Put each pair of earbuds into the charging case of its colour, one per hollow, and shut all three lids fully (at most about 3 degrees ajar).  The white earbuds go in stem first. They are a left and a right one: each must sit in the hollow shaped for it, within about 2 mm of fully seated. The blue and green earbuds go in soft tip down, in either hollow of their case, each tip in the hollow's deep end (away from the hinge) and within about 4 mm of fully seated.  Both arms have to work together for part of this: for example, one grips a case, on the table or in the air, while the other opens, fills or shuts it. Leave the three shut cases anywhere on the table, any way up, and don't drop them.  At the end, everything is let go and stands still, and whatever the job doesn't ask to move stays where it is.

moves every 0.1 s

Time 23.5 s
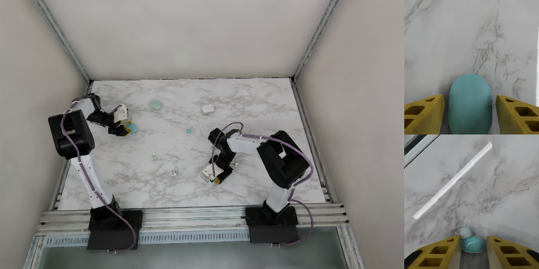C560 R515735328469587462428504569025 L419730390566574512518501402046

R500500500500500500490 L500500500500500500490
R500500500500500500490 L500500500500500500490
R500500500500500500490 L500500500500500500490
R500500500500500500490 L500500500500500500490
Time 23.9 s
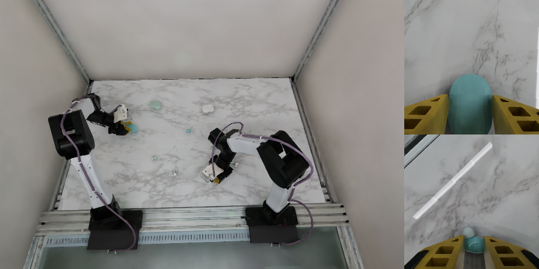C560 R515735328469587462428504569019 L419730390566574512518501402039

R500500500500500500495 L500500500500500500495
R500500500500500500495 L500500500500500500495
R500500500500500500495 L500500500500500500495
R500500500500500500505 L500500500500500500505
R498490504500502499500
R496480507501505497500
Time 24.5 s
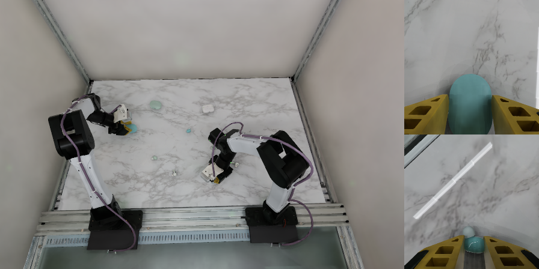C560 R515735328469587462428505569019 L419730390566574512518501402039

R490480517502512494500
R484481529504518492500
R481487537507524490500
R482493539507527488500
